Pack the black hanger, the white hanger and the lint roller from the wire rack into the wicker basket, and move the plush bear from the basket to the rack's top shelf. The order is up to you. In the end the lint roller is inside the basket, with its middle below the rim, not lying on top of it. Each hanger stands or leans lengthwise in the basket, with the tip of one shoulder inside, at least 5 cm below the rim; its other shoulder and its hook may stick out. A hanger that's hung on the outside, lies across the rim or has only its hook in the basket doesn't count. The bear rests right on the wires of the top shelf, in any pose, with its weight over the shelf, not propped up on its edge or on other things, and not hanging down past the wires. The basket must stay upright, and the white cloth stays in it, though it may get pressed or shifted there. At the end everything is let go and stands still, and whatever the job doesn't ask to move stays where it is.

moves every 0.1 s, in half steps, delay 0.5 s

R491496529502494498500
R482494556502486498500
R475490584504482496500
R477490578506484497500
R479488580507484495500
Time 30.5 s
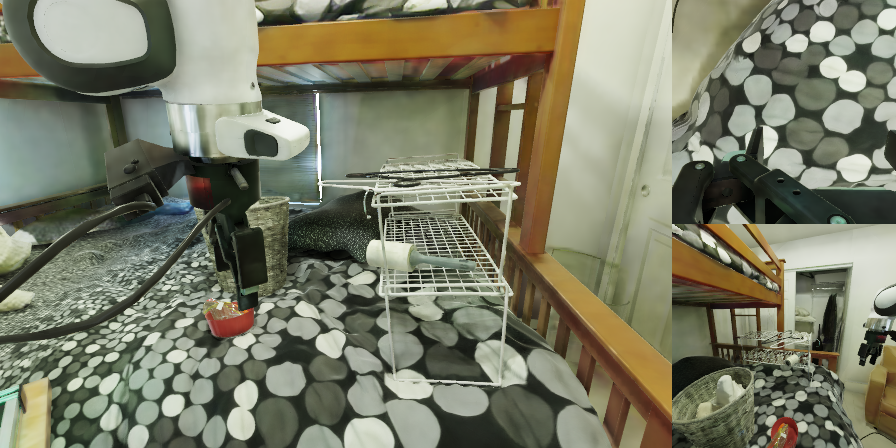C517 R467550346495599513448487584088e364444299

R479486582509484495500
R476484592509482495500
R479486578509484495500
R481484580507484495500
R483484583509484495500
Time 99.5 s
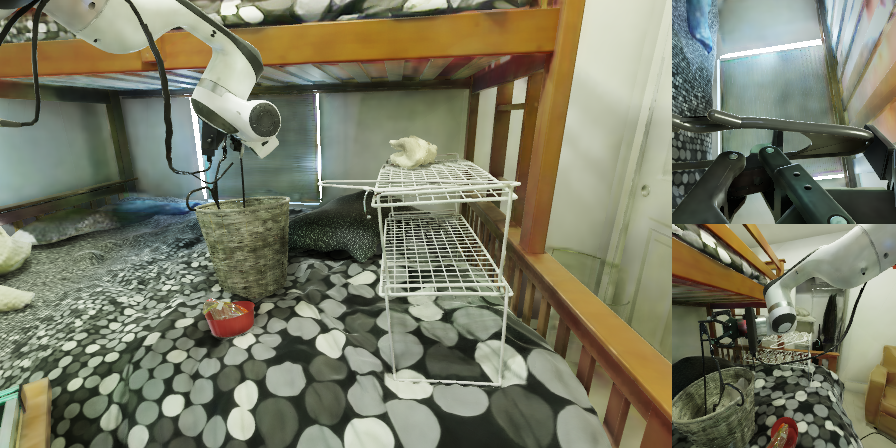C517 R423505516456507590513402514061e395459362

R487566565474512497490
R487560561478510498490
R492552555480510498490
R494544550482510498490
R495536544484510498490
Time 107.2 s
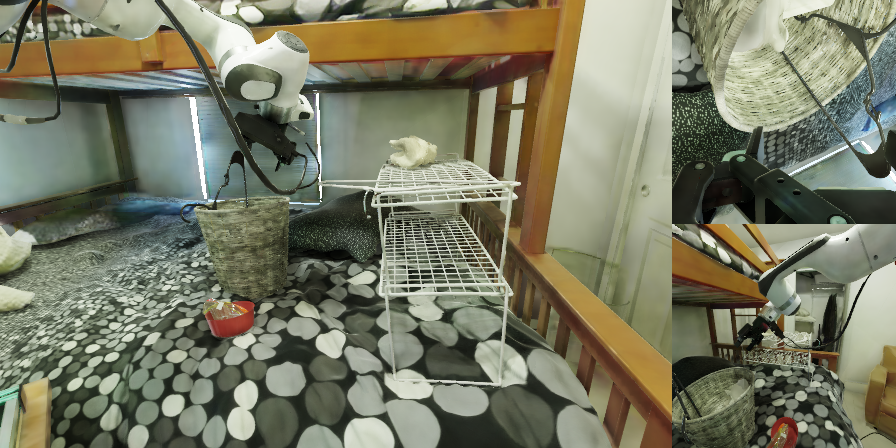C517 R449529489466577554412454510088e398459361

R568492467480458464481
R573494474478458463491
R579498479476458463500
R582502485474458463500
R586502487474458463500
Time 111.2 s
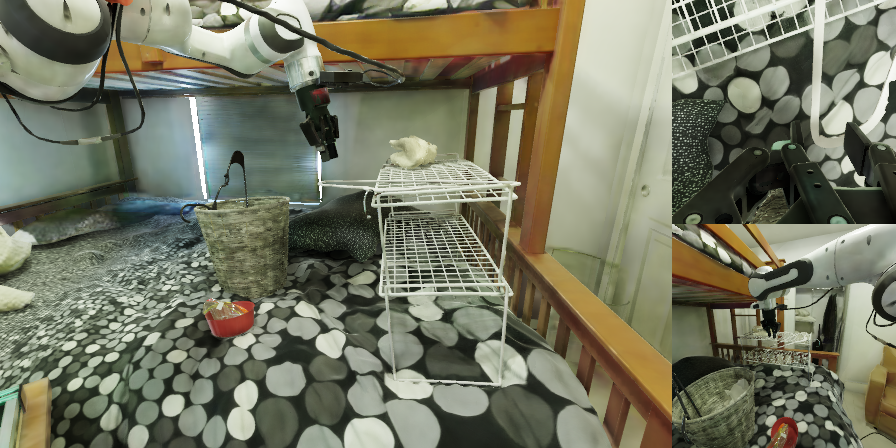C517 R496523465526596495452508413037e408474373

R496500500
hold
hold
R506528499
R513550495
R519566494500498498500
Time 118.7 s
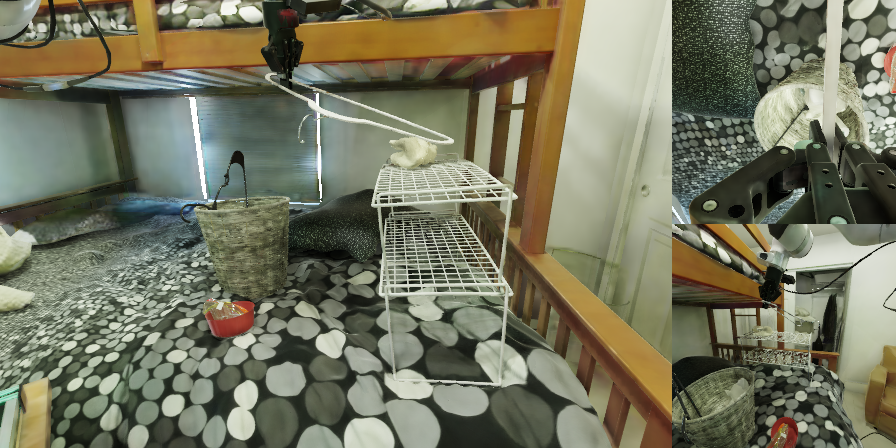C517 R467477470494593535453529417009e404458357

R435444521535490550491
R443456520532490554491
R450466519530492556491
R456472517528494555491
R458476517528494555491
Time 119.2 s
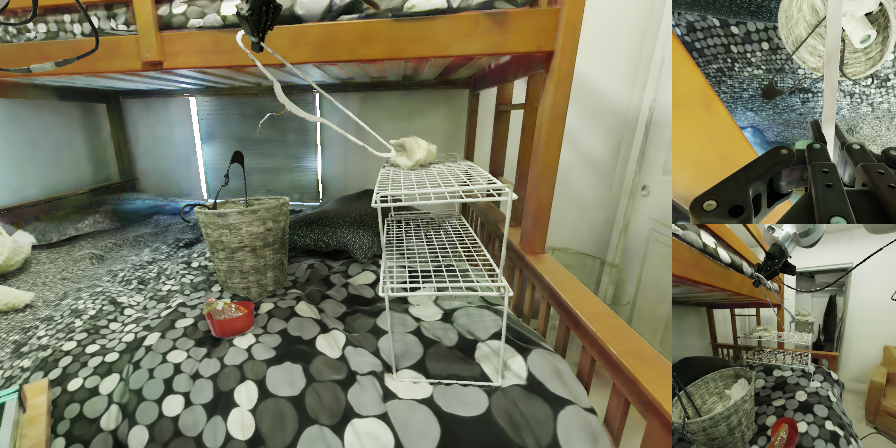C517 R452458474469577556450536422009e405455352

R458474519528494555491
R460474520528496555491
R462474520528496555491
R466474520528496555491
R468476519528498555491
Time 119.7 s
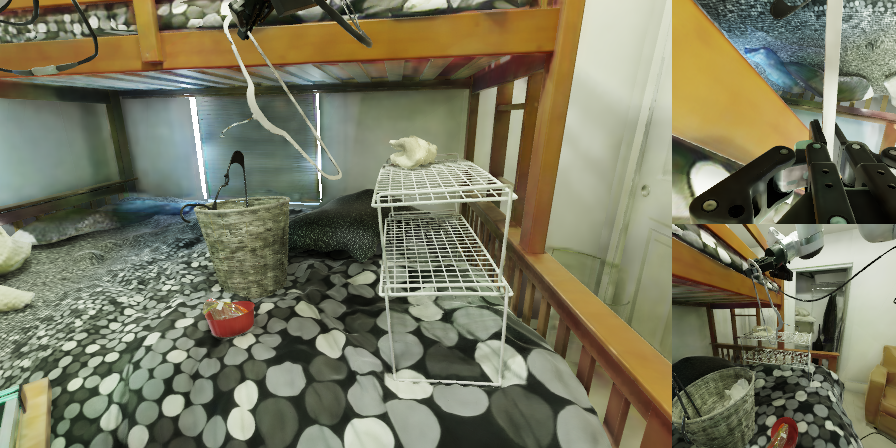C517 R444452479445553565442531425009e407455350

R471486521528500555491
R473496523528504555491
R487532523521510545491
R502562520515518532491
R512584519509524523491
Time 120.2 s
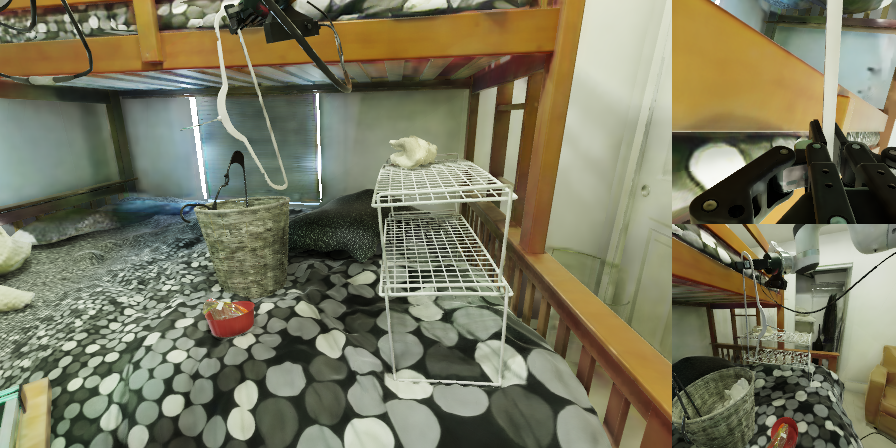C517 R438448483431525567436521426009e407455350

R509566509508522517491
R508568505505522513491
R510572503503524508491
R511582505501526506491
R508570503499522506491
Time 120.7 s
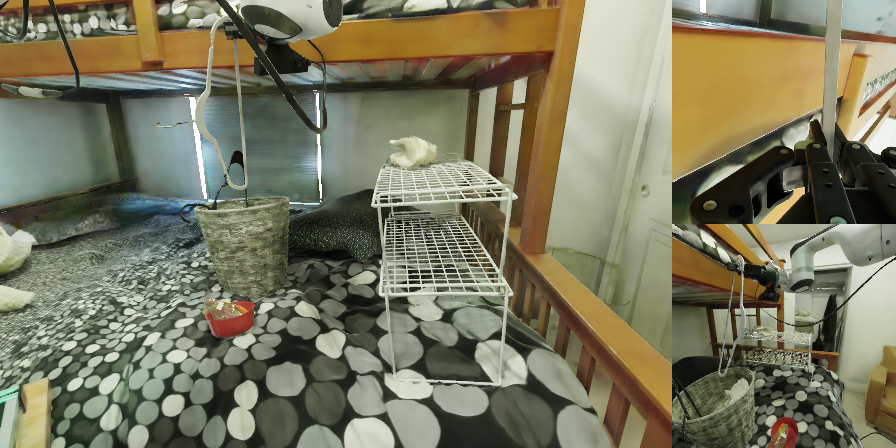C517 R435452489428498569431511428009e407455350

R507574507499524506491
R509580511498524504491
R510588515496526504491
R507576511498522504491
R506576523494524503491e493494493
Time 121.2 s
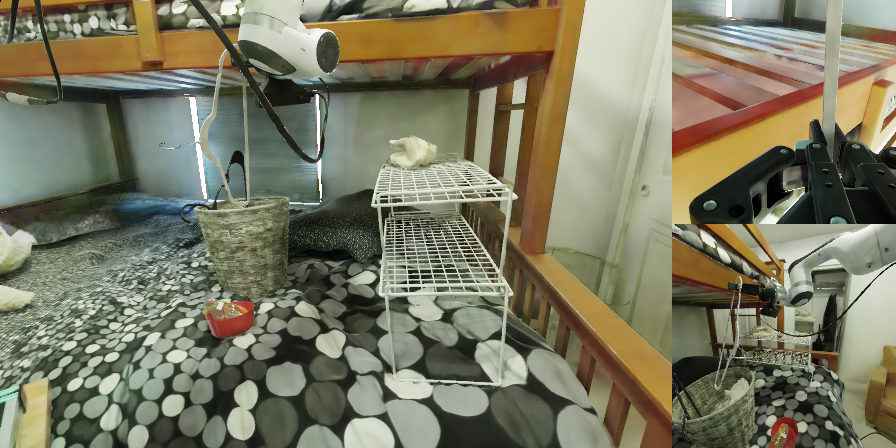C517 R439466492435494575424507435009e406455350

R508578535490524501491e496500502
R511586546488526501491
R510574537490522501491
R511572546488520501491
R512572558484522500491
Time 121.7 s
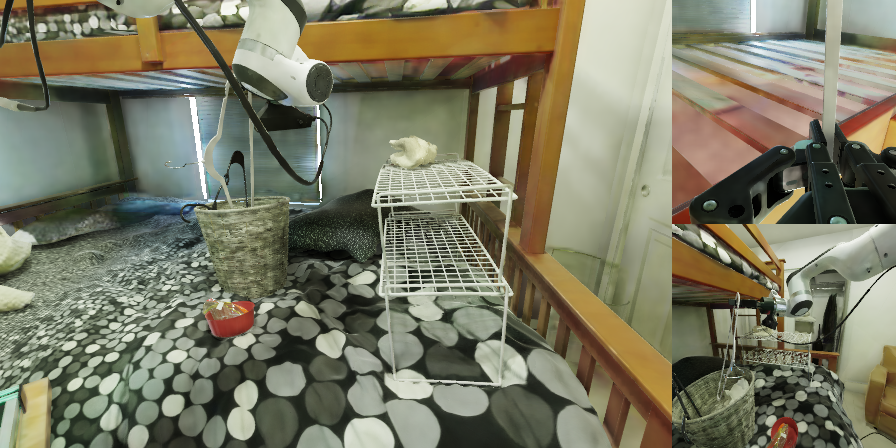C517 R441479495442495582418503443009e405455351

R512572572480522498491
R509558565482520500491
R508558571480518500491
R512564576478520502491
R515570582474520499491
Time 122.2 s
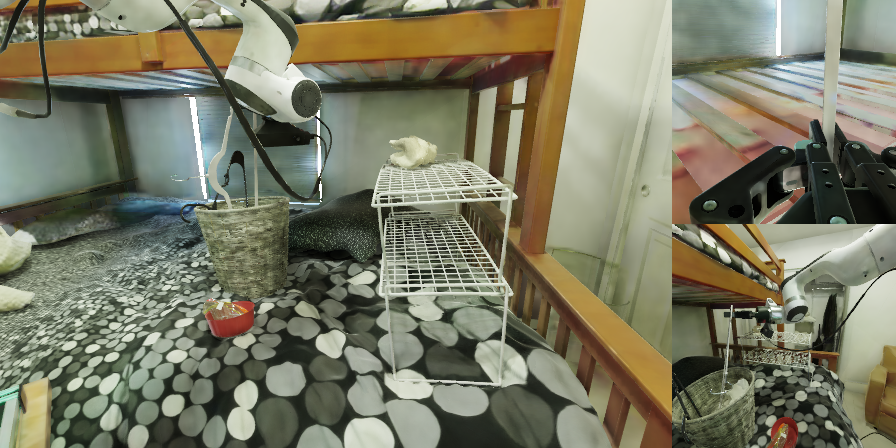C517 R443492503452502588412498452009e406457354

R510562572476516499491
R510564574476516499491
R513568578474518499491
R515574582472520499491
R512566572476518499491
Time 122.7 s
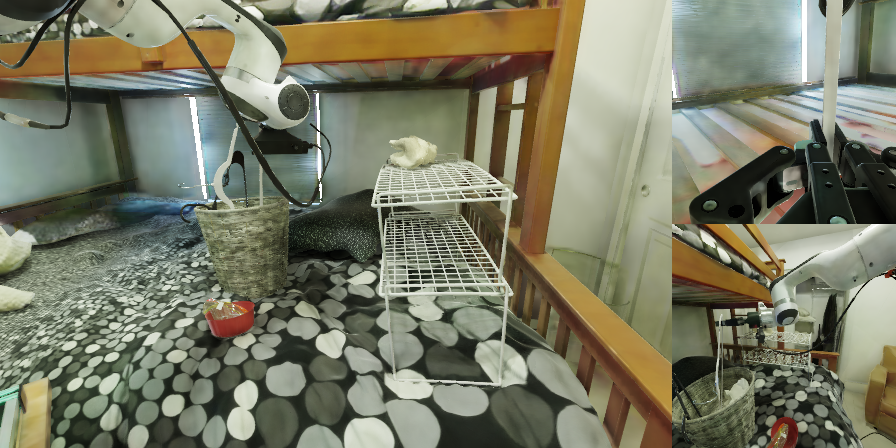C517 R444500513461511591408494461009e405461360

R511562568480518500491
R513554560482516500491
R514548552484516498491
R515542546486514498491
R514536540488512499491
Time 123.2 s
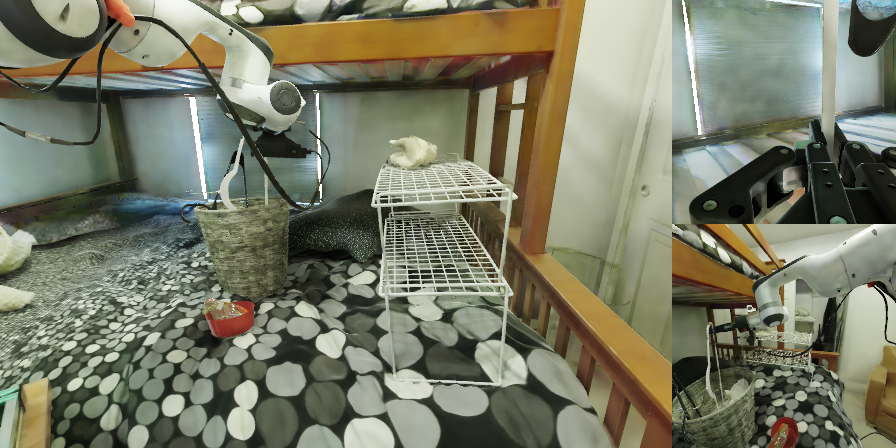C517 R444510526468524592405490470009e405469369

R512532534488512499491
R511530527490510499491
R509530525490510497491
R507530523490510497491
R507530523490510497491
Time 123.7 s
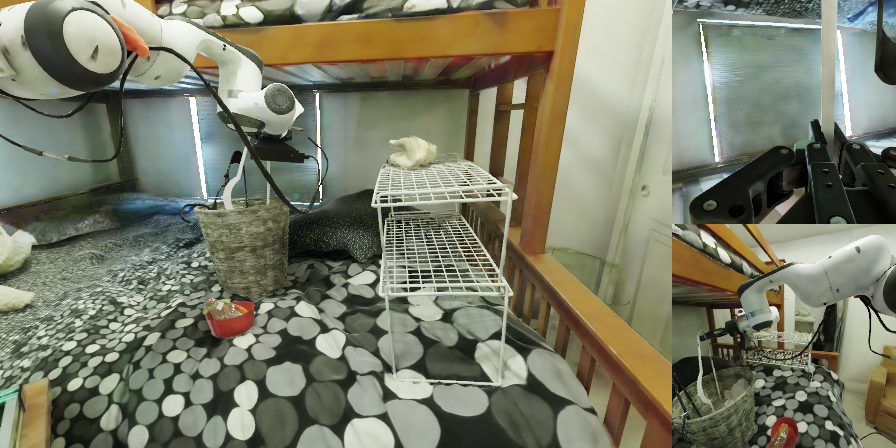C517 R445517535473532591404487476009e404477377

R506528521492510499491
R504524515494508499491
R505522511496508500491
R505520507496508500491
R504520504496508500491
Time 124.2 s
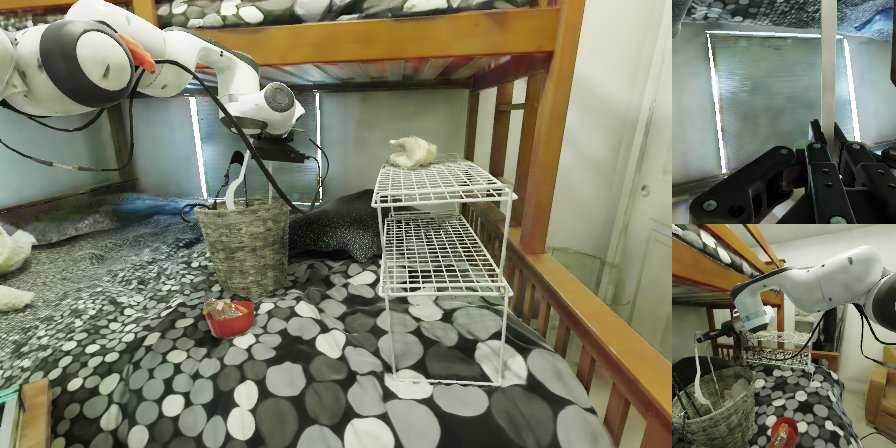C517 R446519539476537590403487479009e404483380

R504518504496508500491
R502516504496506500491
R500514502
R500512500
R500510498
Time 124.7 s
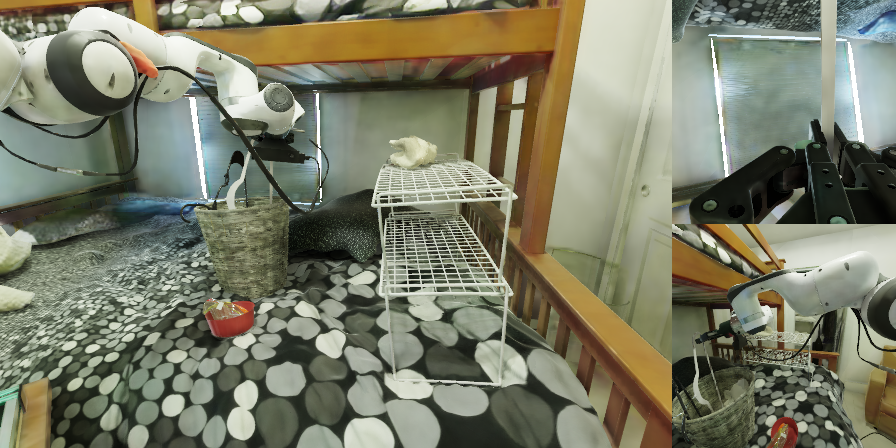C517 R447520540477537590403486481009e403485382

R500508498
R498506498
hold
R498496498
R498492498
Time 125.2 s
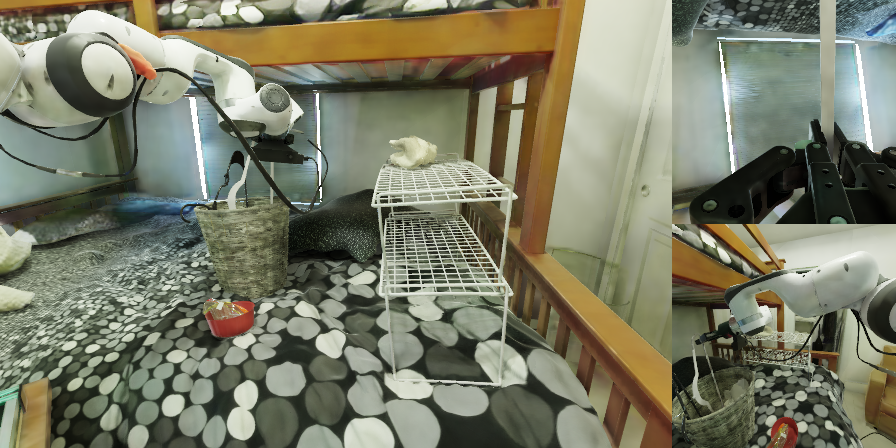C517 R447521541480538590402487484009e403486383

R498492498
R498492498
R498498496502500500521
R498504496502500500521
R497510494502500500521
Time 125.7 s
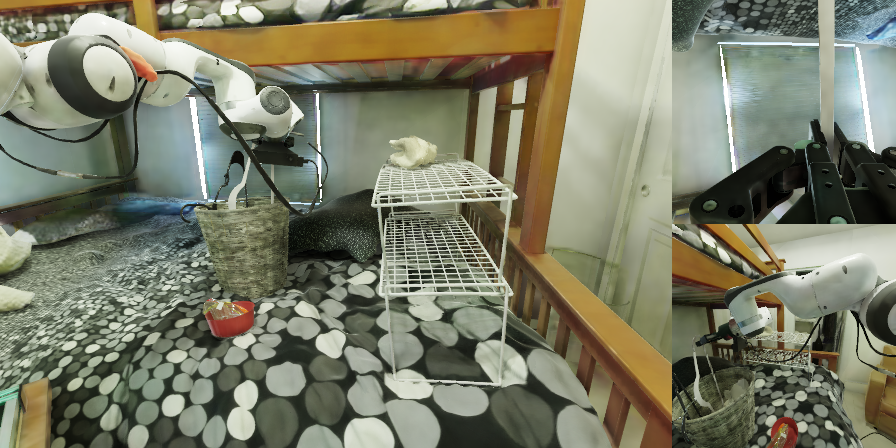C517 R447523541480539590402486484009e403486383

R499514492502500498512
R501516492
R501510492
R503506494
R503502494
R503502494
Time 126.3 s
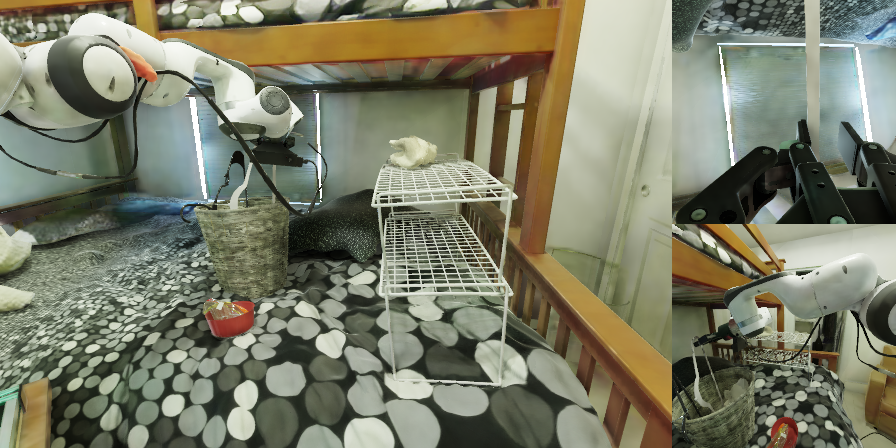C517 R446524541480540590402486484029e402486383

R503502494
R501502494
R501500494
R501496494
R501494494
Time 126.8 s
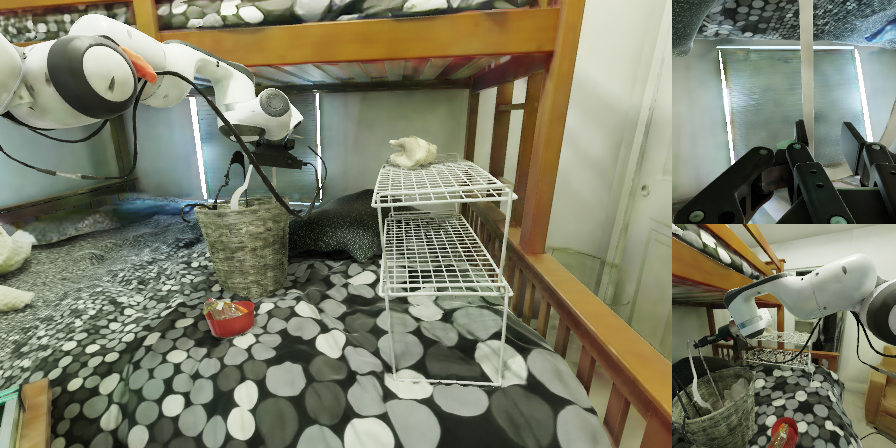C517 R446525541480540589402485484031e402486383

R503492494
R502496496
hold
hold
R498504502
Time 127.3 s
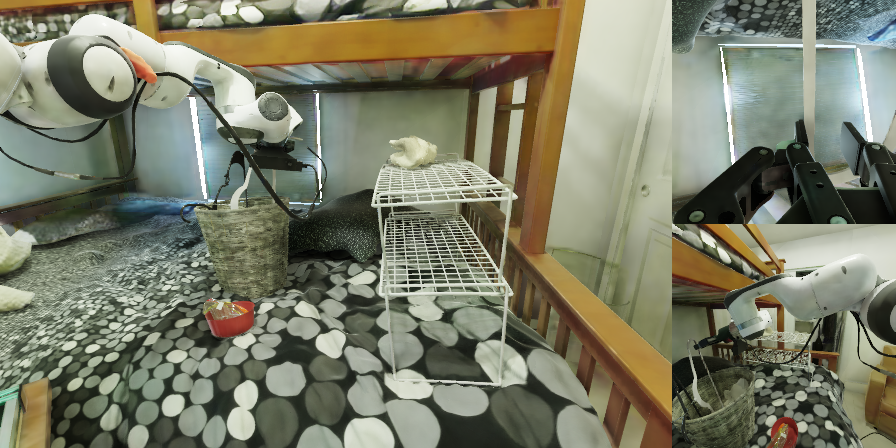C517 R446526541480539590402487484031e402486383

hold
hold
hold
hold
R507500473
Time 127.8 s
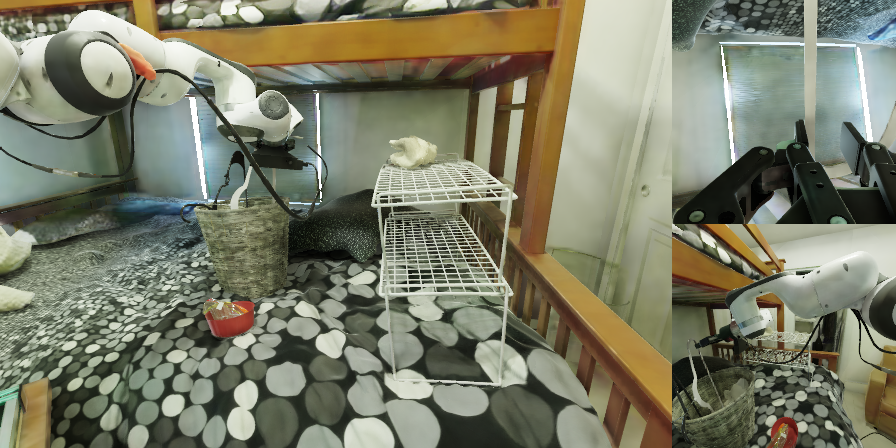C517 R447525540480539590402487484031e402485382

R512500443
R513498439
R511494423498498502540
R503492420498498502540
R499494419498496502540
R493496437498496502540
R492496443500496502536
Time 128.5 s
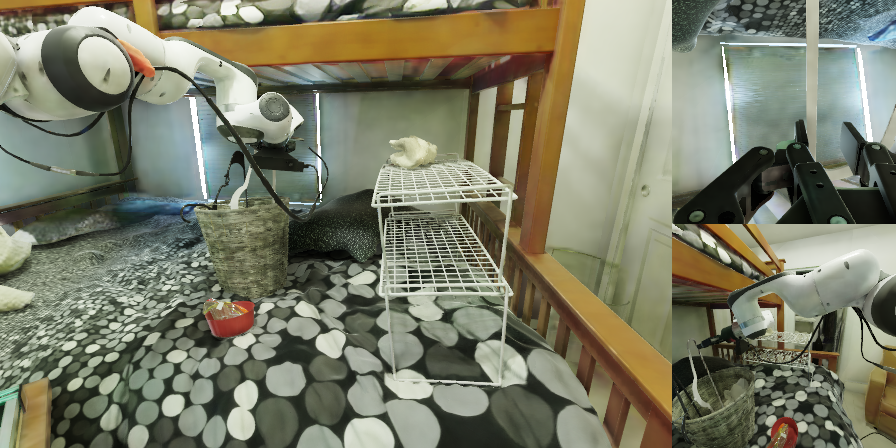C517 R449526536481538590402488485031e403481380

R491498451500498502527
R493498455500498502517
R496498459500498502508
R498496464
R500496468
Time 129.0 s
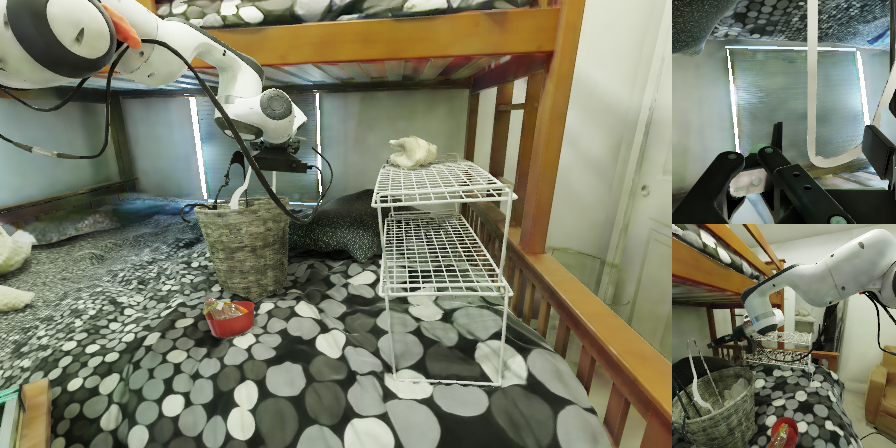C517 R451526526481539590402488485066e403473374

R499494470
R499494472
R499494476
R498494482
R499494488
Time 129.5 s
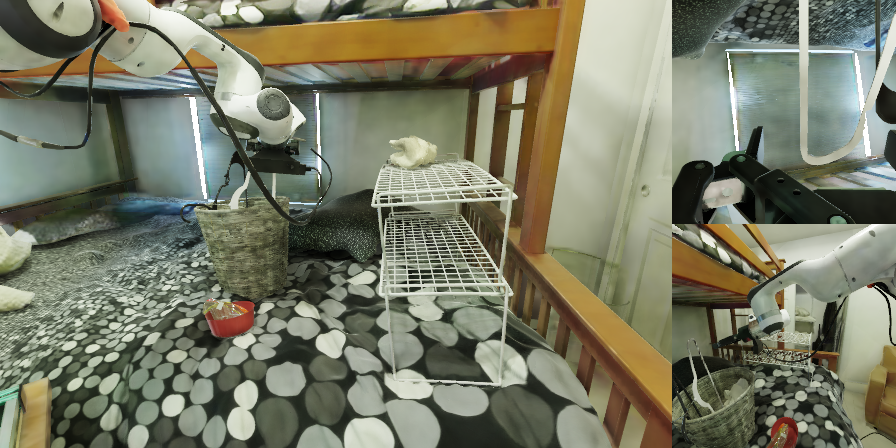C517 R450526520481539590402488485088e402468369

R499494492
R501494494
R500494496
R502496496
R500496498
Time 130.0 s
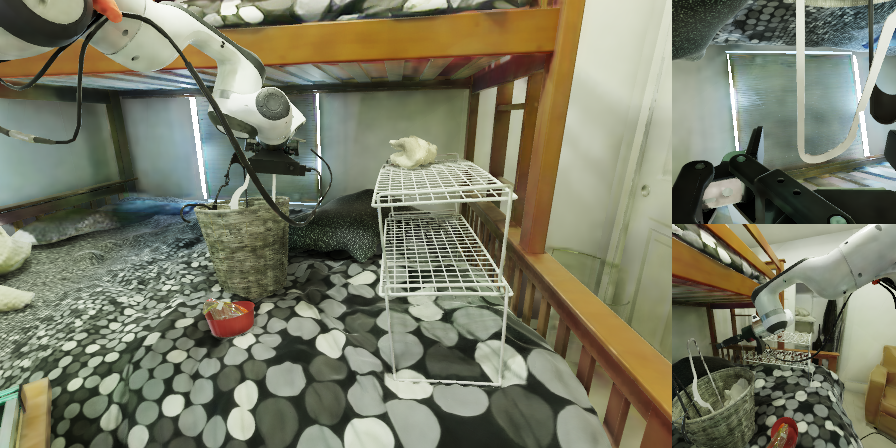C517 R450526516481539590402487485088e402465367

hold
hold
hold
hold
hold
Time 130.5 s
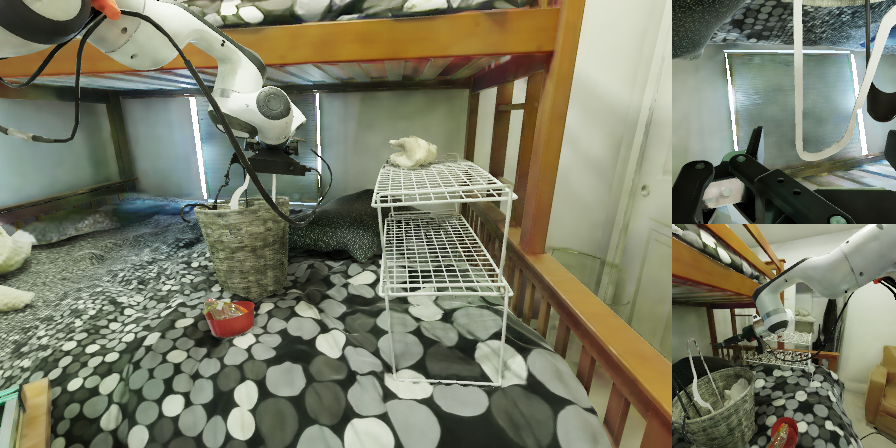C517 R450525516480539590402487484088e402465366

hold
hold
hold
hold
hold
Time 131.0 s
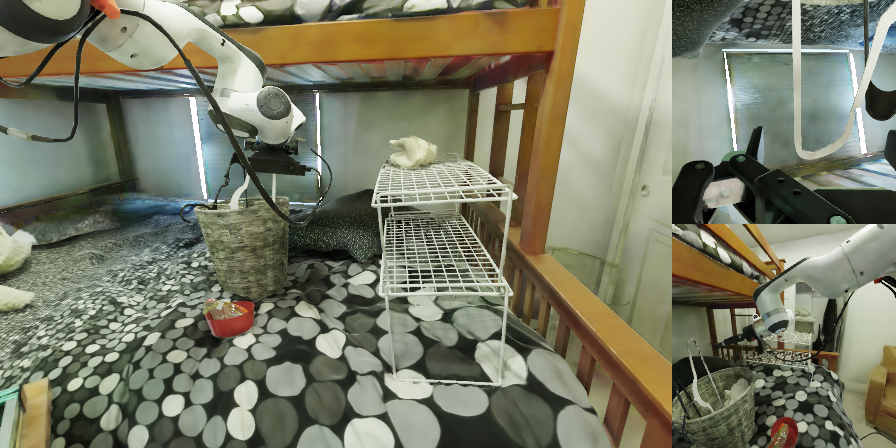C517 R450525516480539590402487484088e402464366

hold
hold
hold
hold
hold
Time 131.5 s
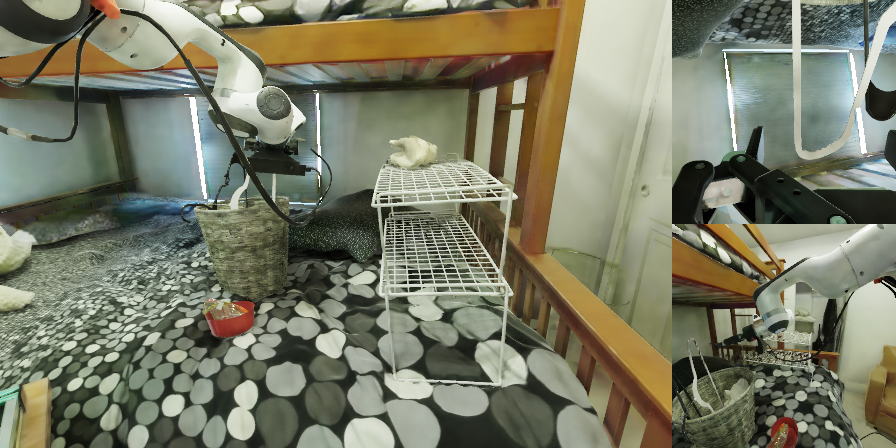C517 R450525516480539590402487484088e402464366

hold
hold
hold
hold
hold
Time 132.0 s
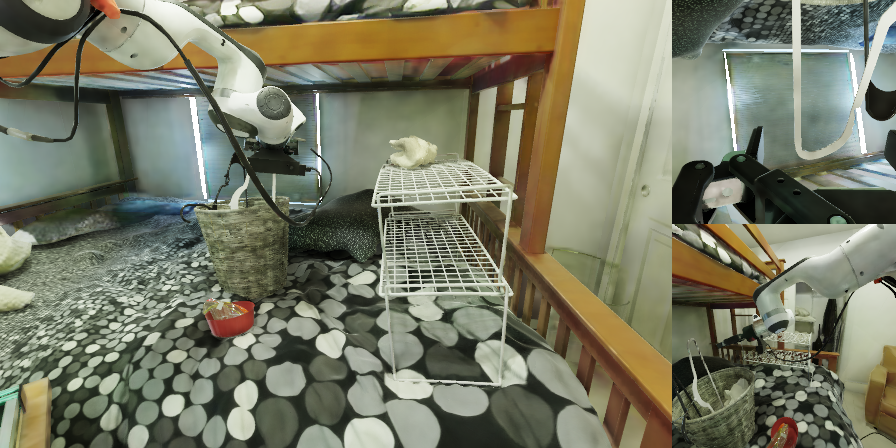C517 R450525516480539590402487484088e402464366

done
